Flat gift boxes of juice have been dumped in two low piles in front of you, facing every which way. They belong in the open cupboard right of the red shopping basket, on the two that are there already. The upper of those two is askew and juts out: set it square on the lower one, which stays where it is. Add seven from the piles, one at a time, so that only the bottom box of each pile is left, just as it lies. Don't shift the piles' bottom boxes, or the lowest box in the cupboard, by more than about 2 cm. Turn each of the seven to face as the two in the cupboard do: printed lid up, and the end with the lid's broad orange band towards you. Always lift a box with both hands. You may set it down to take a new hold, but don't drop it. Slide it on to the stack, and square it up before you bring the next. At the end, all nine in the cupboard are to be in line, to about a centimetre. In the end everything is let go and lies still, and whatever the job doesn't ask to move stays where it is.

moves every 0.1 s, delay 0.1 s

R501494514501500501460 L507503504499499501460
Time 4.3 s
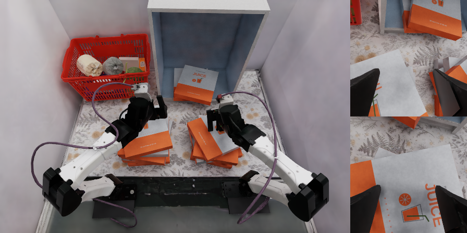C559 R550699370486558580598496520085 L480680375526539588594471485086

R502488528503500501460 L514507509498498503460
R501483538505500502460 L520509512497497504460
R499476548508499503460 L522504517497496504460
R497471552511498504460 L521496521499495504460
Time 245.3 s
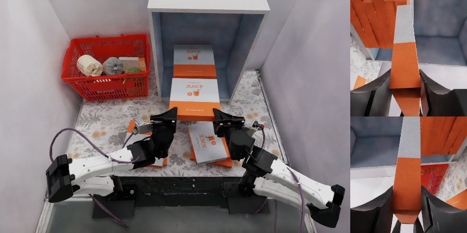C559 R541667360491511599502599489035 L498667361504511599503401511036

R514477504506509501490 L502473499506500494490
R513483503505508501490 L501479500505500494490
R513488503503508502490 L501485499504500495490
R512493503502507502490 L501489500503500495490
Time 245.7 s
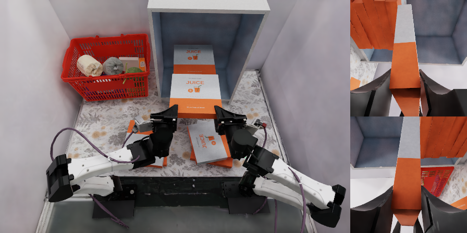C559 R542662360492507599502600493035 L499663361504507600503400507036

R510496502501506502490 L500492500502500495490
R509498502500505502490 L499494500501500495490
R508499502500505502490 L499495500501500495490
R507501502500504502490 L499496500501500496490
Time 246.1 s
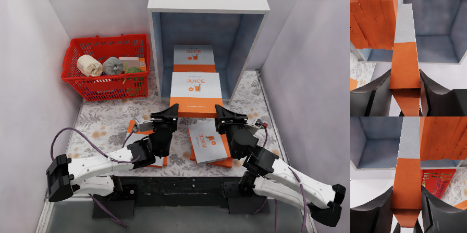C559 R543661361494505600502600495035 L499661361504506600502400506036

R506502502500503502490 L499496500500500496490
R505503501 L498497500500500497490
R504503501 L497498501500499497490
R503503501 L497498501
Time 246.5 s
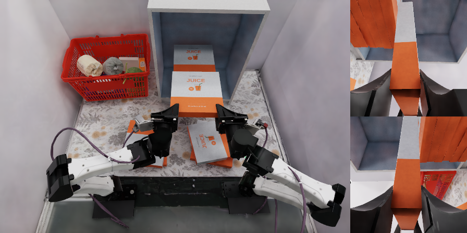C559 R543660361496505600502600495035 L500661361506505600501400505036

R502503501 L496498501
R502503500 L496498501
R501503500 L496499501
R501503500 L497499500
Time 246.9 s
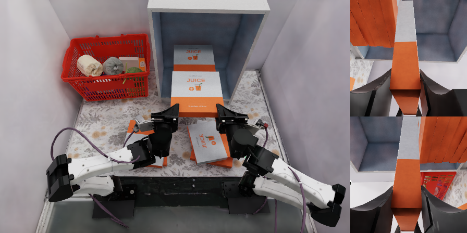C559 R544660361497505600502600495035 L500661361506506600500400506035

R501503500 L497499500
R501502500 L497498500
L497498501
L496498501
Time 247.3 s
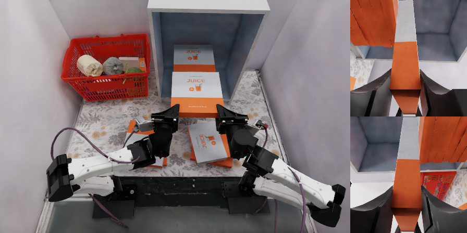C559 R544661361497505600501600495035 L500661360507506600501400506035

L496498501
R501500514500500498490 L498495516502499498490
R501501528501499497490 L499492530504500498490
R501501539502498496490 L501490542505500498490
R500499544503498497490 L501488549506499499490
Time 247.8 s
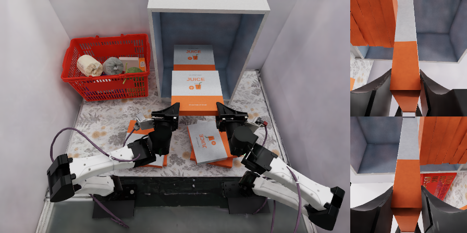C559 R544662367497506600501600494035 L501662366508506600500400506036

R500495545505498498490 L500485550507499500490
R499493542505498498490 L499484547508499500490
R497494543505497497490 L497486548508499499490
R497494544505497497490 L497487548508498499490
